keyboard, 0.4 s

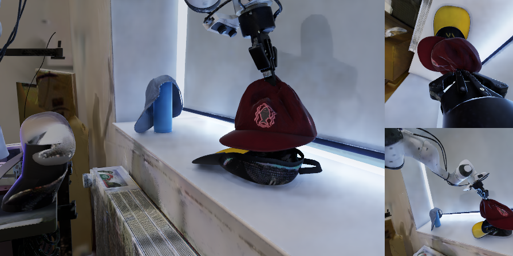R 182 30 724, 25 96 -15, 51 0 86, 6. Camera 250, 0 19 98, 100 -1 0

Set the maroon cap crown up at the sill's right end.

> d48 f8 s90 e1 l1 x6
